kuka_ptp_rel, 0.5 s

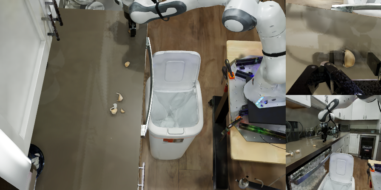R joints -10 29 -10 -94 7 123 -32, 649 -213 16, 0 1 -100, -18 98 1, 61. Camera 525 849 1403, 3 -45 -89, -100 -8 1

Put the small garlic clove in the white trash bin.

PTP_REL {A1 -0.04, A2 0.09, A3 0.06, A4 0.03, A5 0.07, A6 0.31, A7 -0.09}
GRIP(20.8)
